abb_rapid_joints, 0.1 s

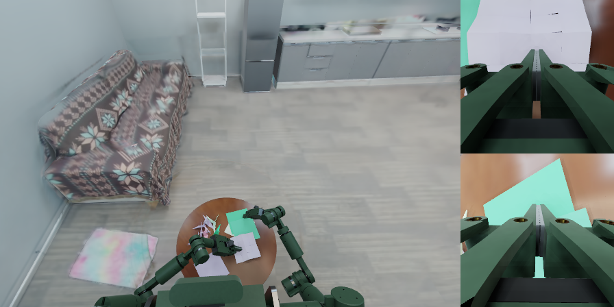R joints 133 -97 67 69 25 -78 -143, 586 -181 22, 38 44 -82, -7 -87 -49, 0. L joints -103 -111 148 -84 -13 70 20, 385 -126 20, 12 -64 -76, -98 -18 -1, 0. Camera -62 -45 1274, 69 -4 -72, -6 -100 0
T_ROB_R: MoveAbsJ [132.5,-96.6,66.9,68.9,25.1,-77.8,-143.3], vmax, fine, tool0;
T_ROB_R: g_MoveTo 0.0;
T_ROB_L: MoveAbsJ [-102.8,-110.7,148.1,-84.3,-13.2,69.9,19.6], vmax, fine, tool0;
T_ROB_L: g_MoveTo 0.0;

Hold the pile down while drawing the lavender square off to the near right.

T_ROB_R: MoveAbsJ [132.6,-96.6,66.8,68.7,25.2,-78.0,-143.3], vmax, fine, tool0;
T_ROB_L: MoveAbsJ [-101.1,-110.2,149.5,-86.5,-11.9,71.1,18.3], vmax, fine, tool0;
